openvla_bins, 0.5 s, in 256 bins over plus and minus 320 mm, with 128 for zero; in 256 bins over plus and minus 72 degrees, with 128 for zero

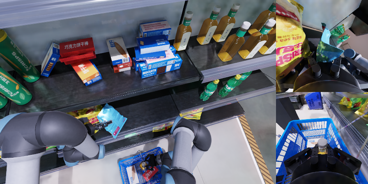R 52 626 1296, -76 45 47, -17 -83 53, 25. L -194 192 955, 74 -23 64, 62 -15 -77, 63. Camera 1631, 0 -53 -85

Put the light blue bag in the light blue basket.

127 130 131 128 128 128 173 128 126 123 128 128 128 138
